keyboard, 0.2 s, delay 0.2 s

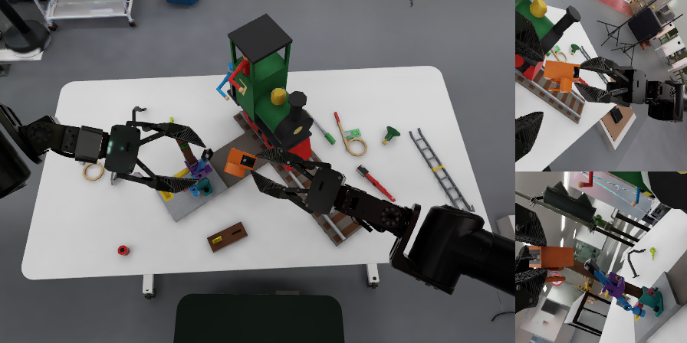R -8 588 261, -88 18 45, -35 41 -84, 27. L -114 574 258, 89 46 0, -21 40 -89, 62. Camera 856, -1 92 39, 100 1 0

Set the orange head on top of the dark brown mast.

R> f1 x27 L> d4 f3
